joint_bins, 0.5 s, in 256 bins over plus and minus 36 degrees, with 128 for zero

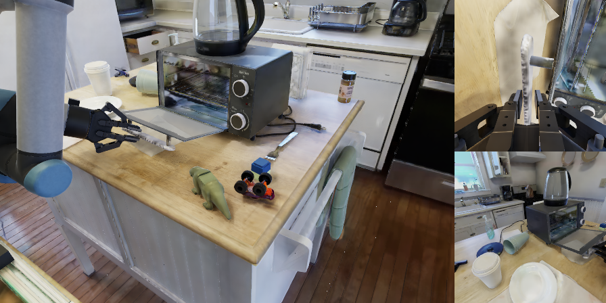R joints -181 -39 151 -260 -120 -88, 421 4 54, 73 -51 -45, 51 -4 86, 18. Camera 2 -557 419, 70 45 -55, 53 -85 -2

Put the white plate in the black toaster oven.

132 124 136 126 125 130 54
